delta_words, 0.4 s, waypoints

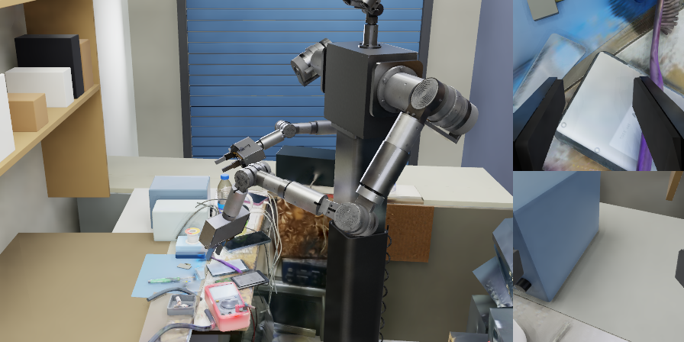R -133 774 2180, -87 37 -32, -36 -2 93, 80. L -131 870 1646, -32 91 26, 64 1 77, 34. Camera 927, 0 34 94, 100 0 0

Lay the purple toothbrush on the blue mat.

R left 1 up 2 tipaway 0 L right 38 up 2 away 16 tipaway 1 cw 10 close 1
